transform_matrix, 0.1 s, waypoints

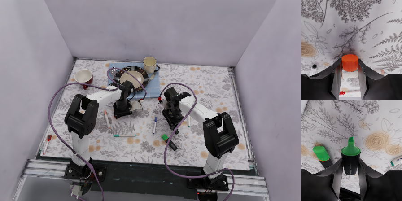R 267 -132 44, 3 12 -99, 59 -81 -8, 26. L 326 192 14, -1 1 -100, -97 -25 1, 26. Camera -132 -20 943, 53 2 -85, 7 -100 1
right matrix: 0.810 0.586 0.030 0.267 0.579 -0.806 0.123 -0.132 0.096 -0.082 -0.992 0.044; gripper: 0.026
left matrix: 0.254 -0.967 -0.012 0.326 -0.967 -0.254 0.014 0.192 -0.016 0.008 -1.000 0.014; gripper: 0.026

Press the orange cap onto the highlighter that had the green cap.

right matrix: 0.643 0.747 0.170 0.270 0.620 -0.638 0.457 -0.093 0.450 -0.189 -0.873 0.093; gripper: 0.000
left matrix: 0.334 -0.931 0.148 0.318 -0.878 -0.365 -0.310 0.163 0.343 -0.026 -0.939 0.088; gripper: 0.000
